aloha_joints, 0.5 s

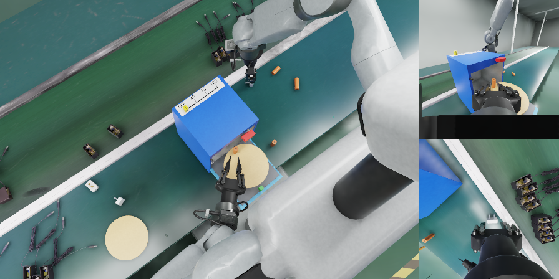R joints -140 -77 44 75 106 -34 -20, 484 -256 46, -9 -14 -99, 82 -57 1, 54. L joints 46 -22 64 -129 -24 -10 -37, 237 27 180, 66 -67 -34, -71 -71 0, 25. Camera 89 247 1242, 22 -18 -96, -58 -81 1
[0.809, -0.378, 1.109, -2.246, -0.428, -0.177, -0.641, 0.28, -2.444, -1.345, 0.763, 1.310, 1.848, -0.601, -0.345, 0.60]

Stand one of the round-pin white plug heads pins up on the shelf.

[0.825, -0.323, 1.123, -2.286, -0.402, -0.201, -0.647, 0.30, -2.484, -1.380, 0.723, 1.273, 1.881, -0.562, -0.355, 0.58]
